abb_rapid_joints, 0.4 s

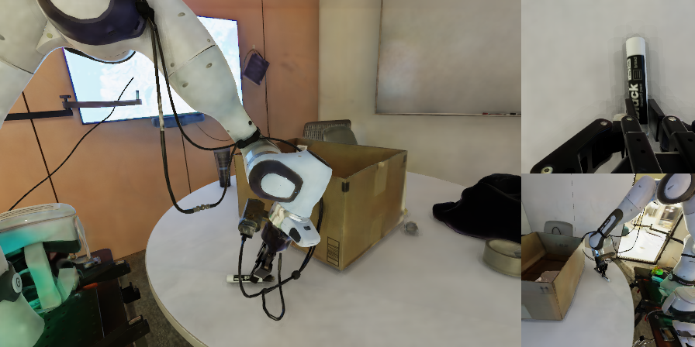R joints -7 40 -5 -110 18 123 13, 492 -65 18, -37 27 -89, 61 79 -1, 16. Camera 231 -545 462, 50 81 -30, 84 -54 -6
MoveAbsJ [-7.2,39.9,-5.0,-109.7,17.6,122.8,13.2], vmax, fine, tool0;
g_MoveTo 16.5;

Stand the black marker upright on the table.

MoveAbsJ [5.9,31.2,-12.6,-115.2,6.9,124.4,37.5], vmax, fine, tool0;
g_MoveTo 0.4;
